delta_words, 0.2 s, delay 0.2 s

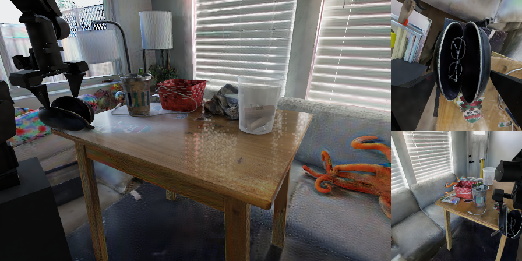R -366 152 616, 2 100 8, 36 -8 93, 85. Camera 229, 0 37 93, 100 1 0

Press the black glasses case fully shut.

R left 5 down 2 near 10 tipaway 6 cw 2 tipright 2 close 9
